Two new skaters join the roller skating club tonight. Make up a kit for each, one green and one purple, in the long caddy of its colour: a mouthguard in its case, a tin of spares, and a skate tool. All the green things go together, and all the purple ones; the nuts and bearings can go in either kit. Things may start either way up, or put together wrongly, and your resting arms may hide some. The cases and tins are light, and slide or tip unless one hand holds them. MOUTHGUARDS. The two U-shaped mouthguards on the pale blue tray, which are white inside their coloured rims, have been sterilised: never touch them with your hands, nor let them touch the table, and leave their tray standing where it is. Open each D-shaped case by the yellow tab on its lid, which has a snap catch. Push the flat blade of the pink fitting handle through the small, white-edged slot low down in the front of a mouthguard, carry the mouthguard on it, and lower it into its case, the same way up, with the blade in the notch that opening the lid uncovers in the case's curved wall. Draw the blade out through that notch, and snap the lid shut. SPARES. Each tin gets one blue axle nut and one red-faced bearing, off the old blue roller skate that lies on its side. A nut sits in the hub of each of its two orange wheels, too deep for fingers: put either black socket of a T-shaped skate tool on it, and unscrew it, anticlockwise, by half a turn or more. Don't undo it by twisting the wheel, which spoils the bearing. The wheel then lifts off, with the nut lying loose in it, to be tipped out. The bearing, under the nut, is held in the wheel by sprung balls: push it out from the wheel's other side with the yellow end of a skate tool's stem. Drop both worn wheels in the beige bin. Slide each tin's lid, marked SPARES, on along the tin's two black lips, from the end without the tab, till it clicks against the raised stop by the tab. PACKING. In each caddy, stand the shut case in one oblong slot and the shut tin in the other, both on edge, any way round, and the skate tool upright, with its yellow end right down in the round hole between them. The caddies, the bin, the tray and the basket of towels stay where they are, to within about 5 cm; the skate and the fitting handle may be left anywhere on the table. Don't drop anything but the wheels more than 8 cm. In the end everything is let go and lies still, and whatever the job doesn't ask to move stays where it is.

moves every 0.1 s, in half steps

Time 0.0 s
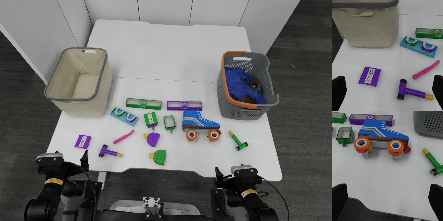C559 R564689299489562578599503512100 L413678308494551586600503506100

R486508505490486497500 L520514504492514497460
R473518512477472494500 L539526509484530495460
R451532520463450487500 L569548517463546489460
R436540527456436481500 L594564523445556486477
R420546534466428473500 L602570522433544483490
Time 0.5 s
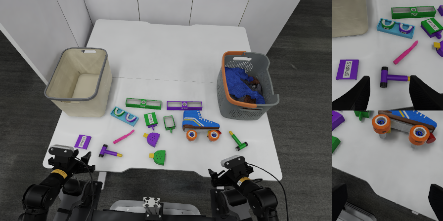C559 R556695301475579556592501540100 L423686311516568572598497481045

R413548537479424467500 L598566521428530481500
R401558544505420465500 L594560521428510479500
R391566550524420466500 L594554521430496479500
R390568554538424475500 L594552525430474475500
R388564553545426485500 L592554529430462475500
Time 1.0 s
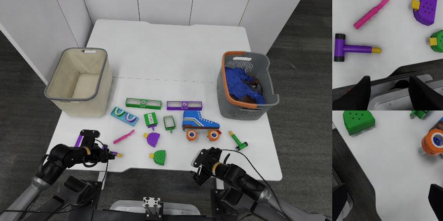C559 R536708310466583544553478582100 L441700314529592527596474486044

R395558548540434497500 L602556528427444467500
R399554544533440508500 L608556528425430466500
R409546539517448519500 L606556528427416467500
R415542537508454525500 L602554528429408469500
R422538526489460537500 L596552527432404473500
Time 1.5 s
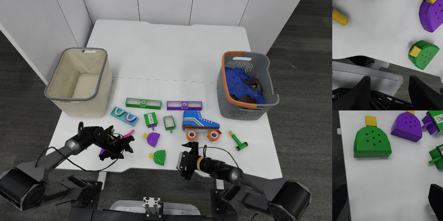C559 R518721319446574539522467592100 L461713319542591496579465551044

R427534518477464544500 L592548527434402477500
R433524517470470552500 L588546527436400481500
R439518519466474557500 L586544528437398485500
R453512516468478551500 L572538525447410490500
R463506513473482544500 L560530522455424491500
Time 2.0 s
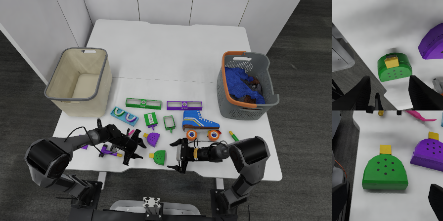C559 R506728322419557512510494599100 L476723324555583494523491597044

R479500508484490527500 L537518513471454494500
R490496505491496515500 L521508506486478497500
R496496502496498506500 L512502503494492498500
R500498504 L508500501
R500498504 L508500501
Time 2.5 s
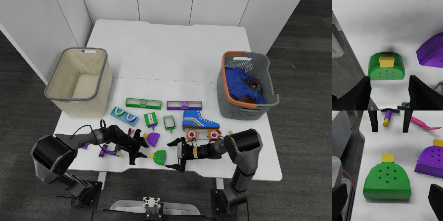C559 R504728322414550506507500600100 L479725325557582495509499600044

R500498504 L506500502
L506500500
hold
hold
hold
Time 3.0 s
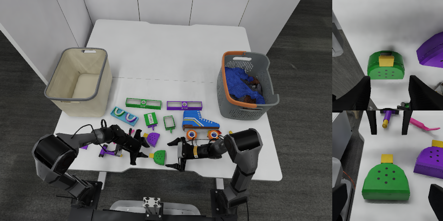C559 R504728322413550506507501600100 L480725325557582495509500600044

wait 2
R482522499 L510526495
R464542497500502500500 L521552490500502498500
R460548497 L521558492
R464542501 L515556491
R474532504506502502500 L508544493
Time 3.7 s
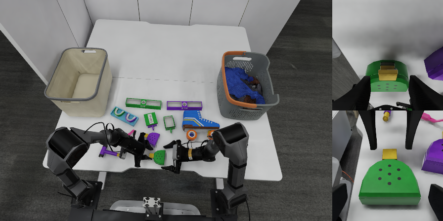C559 R498736321414550506508503600100 L485733324558581495508501600044

R480526504 L504536494
R488516503 L498522494
R494506502 L493514492
R496500500504498500460 L491508493500504502474
R496500500504498500460 L491508491500504502474
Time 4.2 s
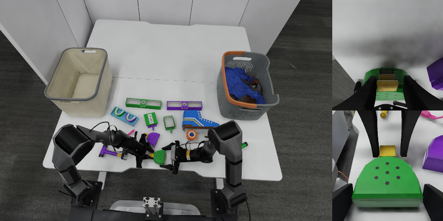C559 R497739322413549507509502600079 L486736324558581495508500600027

R496500498502498500473 L491506493500504502487
R496500498502498500485 L491506493
R498500498502498500485 L491506493
R498500498502498500485 L493506492
L493506492498502502506
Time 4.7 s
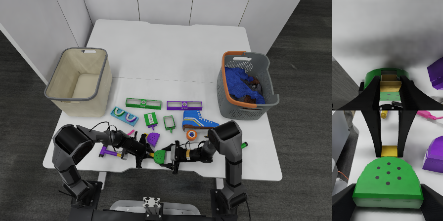C559 R497739322413549507509501600073 L486736324558581495510499600022

L494506494
L496504494
L496504494
L496504496
L496504496
L496504496
L496504496
L498498496
L498494496498500500500
L498486496498498498500
L500478498498498496500
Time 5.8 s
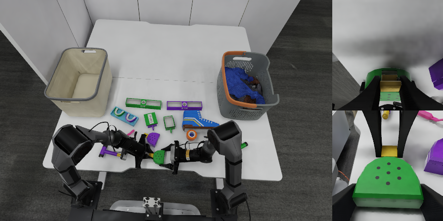C559 R496739322413549506507500600073 L485736323558581494510500599022

L506466500497498492500
R504500504 L514454499499500490500
R506502504 L524444498499500486500
R506506504 L532434498499500482500
R508510501498504494490 L542428499496500480500
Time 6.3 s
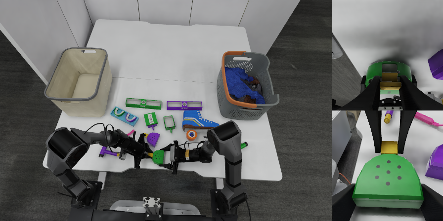C559 R495738321412547506506500600073 L485732323559580494510500600022

R508508503498504496490 L550426498496500478500
R506504502 L556430498498502478500
L562432497498502478500
L570434495498502478500
L576436494496500476500
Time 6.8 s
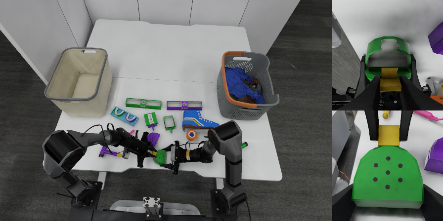C559 R497739322413549507508501600073 L490726323563577494511499599022

R496498500 L582442492496500476500
R494498500 L588448491494498476500
R494498500 L588460491495498480500
R492498501 L582476492495498484500
R492498501 L568486493495498488500
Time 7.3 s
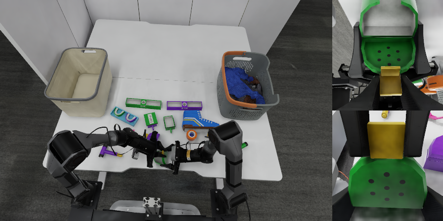C559 R497739322413549507509501600073 L503721322570571493510499599022

R492498501 L554494496495498492500
R494498500 L538494499
R494498500 L526494500
R494498500502498500518 L518494501500500498517
R494498500502498500518 L516494501498498498517
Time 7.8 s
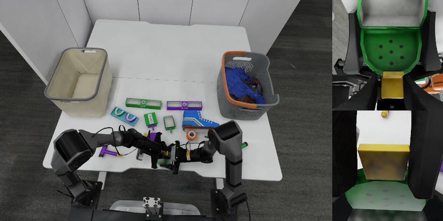C559 R497739322414550507509501600083 L507722320571570492511500599033

R494498500502498502512 L514492503500498496510
R494494496 L513486509
R496492496 L509488509
R496494496 L504492506
R496494498 L502494502
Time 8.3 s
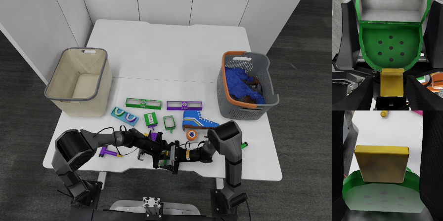C559 R497739322414550507509500600090 L508721321572569492509501600038

R498496498
hold
hold
hold
hold
R522490496 L484484503
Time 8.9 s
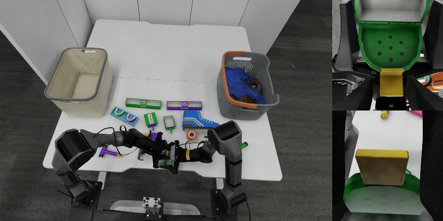C559 R497739322413549507508500600090 L508720321572569493510500600038

R542480495498500498500 L468470504
R558472496 L446470508519512511500
R564470493 L428482507538524519500
R546482493 L423502510563542531500
R525494492 L423518518581552538500
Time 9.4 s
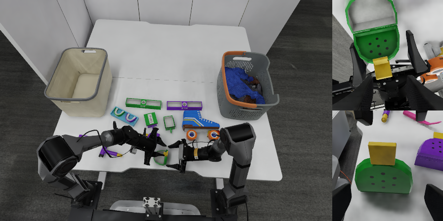C559 R505733322412548507507499600090 L499714324566575500525477594038

R512500495 L424526524591560541500
R508502497 L426526524594564543500
R508502499 L426524528594568543500
R508502499 L426520530594570543500
R506502500 L424520532592574543500
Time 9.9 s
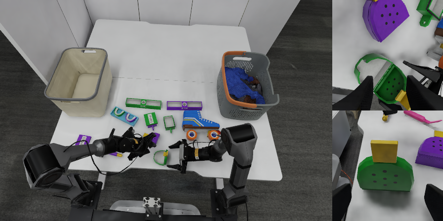C559 R506733322413549507508500600090 L484718329549583526571445544038

R504500500 L422518534589574541500
L420516534588578544500
L417516536586580544500
L411516537579580542500
L410516535573578541500
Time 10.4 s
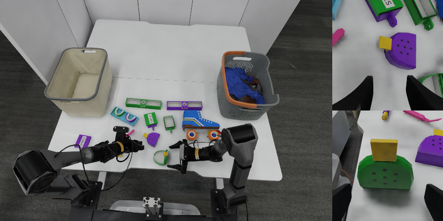C559 R506733322413549507508500600090 L466722336544576548589467470038

L420516526557568532500
L427514522546560527500
L433516517534552520500
L437522511525548516500
L438522507517544509500
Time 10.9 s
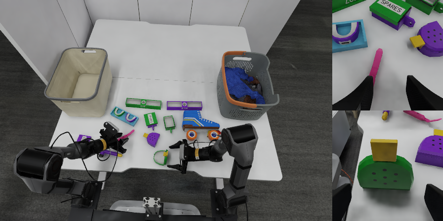C559 R506733322413549507508500600090 L449724344551568552575495434038

L438522507512544503500
L448516508510542499500
L458512505510540497500
L480508498506528496500
L495506492502516496500
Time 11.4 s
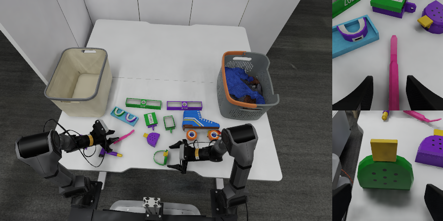C559 R506733322413549507508500600090 L439727347561565545558501418038

L505504490500508496500
L505502492
L505502492
L505504492
L504504494
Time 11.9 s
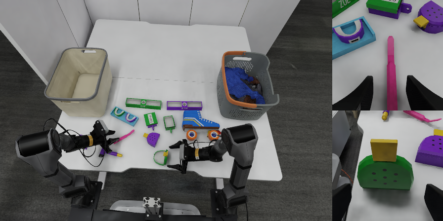C559 R506733322413549507508500600090 L440727346563564543556501417038

L502502494
L502502496
hold
hold
L508514501
L514526505
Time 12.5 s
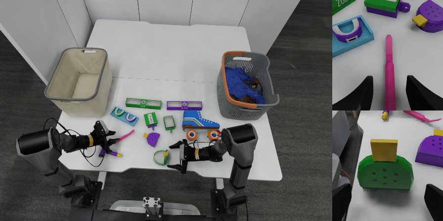C559 R506733322413549507508500600090 L440728346564564542555500417038

L523542510
L529552514500500500500
L525546514
L517536513
L511524513
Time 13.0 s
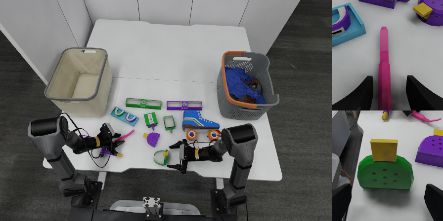C559 R506733322413549507508500600090 L445738347564565541555498416038

L507516514
L503508512
L501502512
L501498510
L501498510
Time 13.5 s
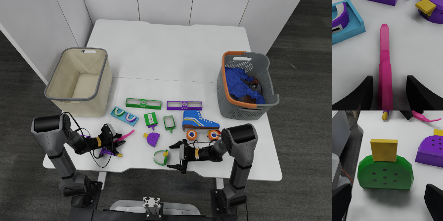C559 R506733322413549507508500600090 L445739347564565541555499416038

L501498508
L501498508
L500498506
L500498504
hold
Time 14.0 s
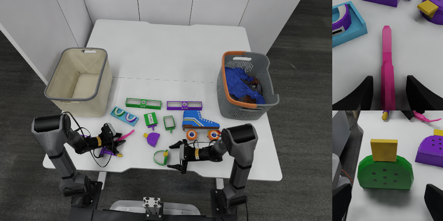C559 R506733322413549507508500600090 L446739348564564542555500417038

L500500502500500500469
L500500502500500500469
L500500500500500500483
L500500498500500498493
L500500498500500498494
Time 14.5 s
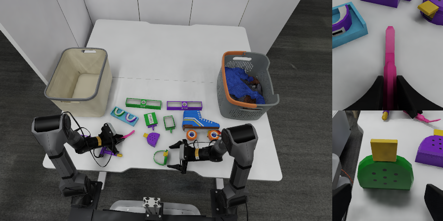C559 R506733322413549507508500600090 L446739348564564542555500416014

L500500500500500500494
hold
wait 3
L498488498
L498476498
L492454501509496509490
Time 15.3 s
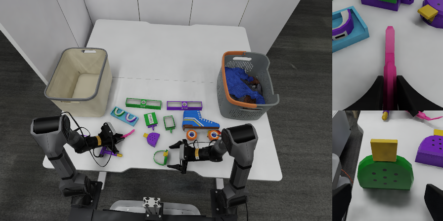C559 R506733322413549507508500600090 L445737349564564543555502417014

L488436501515492517490
L480424504526486528490
L474420506533480536490
L463418513535470539490
L453416518533462540490
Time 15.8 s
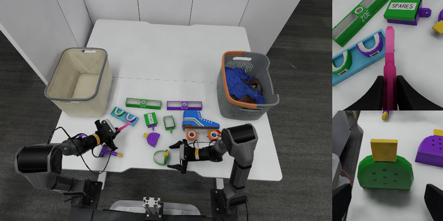C559 R506733322413549507508500600090 L441720352543563564560533427014

L445440520510454531490
L441466518490448521490
L443498516469448508490
L451518516458450499490
L459540513449452490490
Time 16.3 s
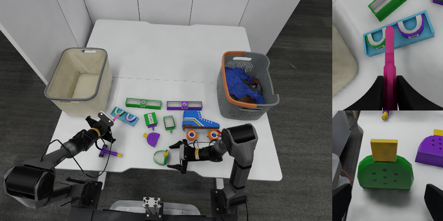C559 R506733322413549507508500600090 L430716357512575565577535446014

L465558511441454482490
L472566504442460476490
L480568502446464474490
L490556507458472477490
L497544512469480484490
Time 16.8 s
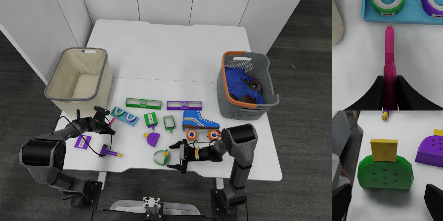C559 R506733322413549507508500600090 L424729359509592537592506462014

L505524516483490491490
L509512517492496495490
L509504515
L511500511
L508500505
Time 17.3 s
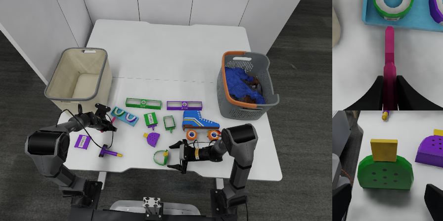C559 R506733322413549507508500600090 L425731362510594534593503464014

L508500501
L506500498
L506500498
L506500498
L506500498
L504500498
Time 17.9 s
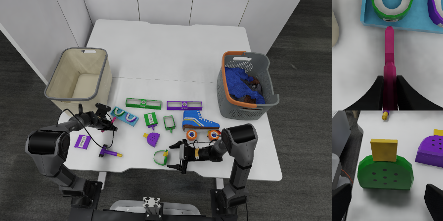C559 R506733322413549507508500600090 L426731362511594533594502465014

hold
hold
hold
L500500504
L500500506
L500500506500502500490
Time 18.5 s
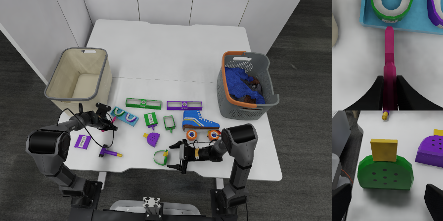C559 R506733322413549507508500600090 L426731363511594532594501465014

L500500506
L500500504
hold
L500500504
L503500508
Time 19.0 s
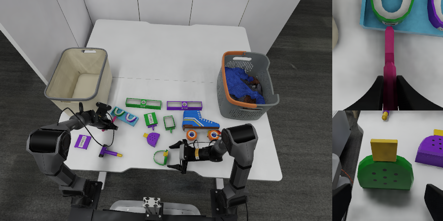C559 R506733322413549507508500600090 L426731364511594532594501465014

L505500510
L505500510
L505500510
L505498510500502500490
L502498506
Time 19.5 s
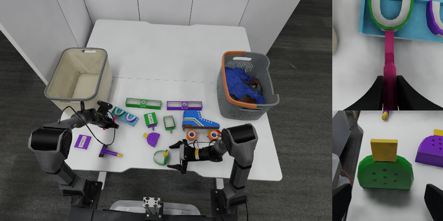C559 R506733322413549507508500600090 L427731366512594532593501464014

hold
hold
hold
R500488498504500500500 L503500510
R500476498508500501500 L507500519
R500456494516500505500 L510498525
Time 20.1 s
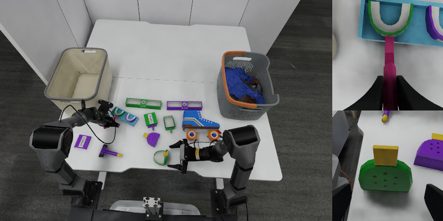C559 R506730321413548508508497600090 L428731368512594532593501464014

R497442492521498506500 L510498527
R497426490527498508500 L505498518
R495416490531498510500 L503500508
R495400484539498511500 L498496502
R495390480545496513500 L498492500
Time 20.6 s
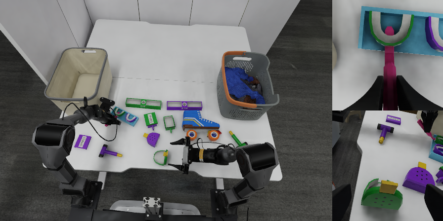C559 R507714319410541518508476597090 L429731370512594532593501463014

R496400480543496513500 L496480496
R497416482537496511500 L494470494
R495450488523498506500 L495456488504500500490
R495476492510498503500 L495446484506502500490
R496492496 L506442475510512501490
